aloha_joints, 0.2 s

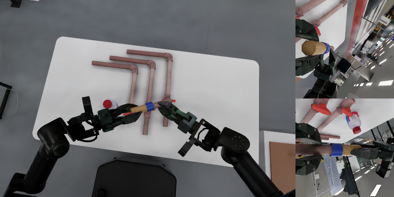R joints -56 -57 84 -86 16 -32 -15, 500 -76 194, 47 87 -13, 34 -4 94, 25. L joints -8 30 -13 -114 61 45 -21, 460 11 212, 44 -88 -19, -67 -46 58, 32. Camera 358 -42 964, 20 3 -98, 14 -99 0
[-0.139, 0.532, -0.219, -1.986, 1.069, 0.787, -0.369, 0.33, -0.972, -0.997, 1.469, -1.505, 0.284, -0.555, -0.263, 0.26]

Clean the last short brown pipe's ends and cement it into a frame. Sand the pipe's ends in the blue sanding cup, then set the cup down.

[-0.124, 0.626, -0.355, -2.025, 0.655, 0.456, -0.530, 0.00, -0.975, -0.992, 1.471, -1.498, 0.285, -0.567, -0.262, 0.00]
